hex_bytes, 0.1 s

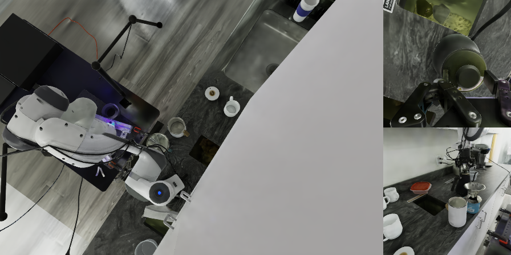R -134 1147 -131, -6 99 -12, -98 -3 19, 62. Camera 1327, -1 99 16, 100 1 0

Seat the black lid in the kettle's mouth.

8008187288008008003AB
